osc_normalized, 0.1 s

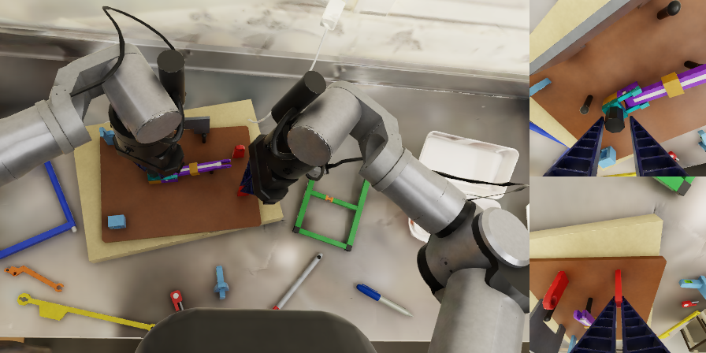R 391 -60 90, -4 26 -96, -99 -16 0, 8. L 416 114 88, 0 -1 -100, -37 -93 0, 34. Camera 142 10 878, 32 -13 -94, 1 -99 14

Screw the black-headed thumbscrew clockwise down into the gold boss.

[0.000, 0.000, 0.000, 0.000, 0.000, 0.000, 1.00, 0.001, 0.003, -0.001, 0.000, 0.000, 0.000, 0.31]
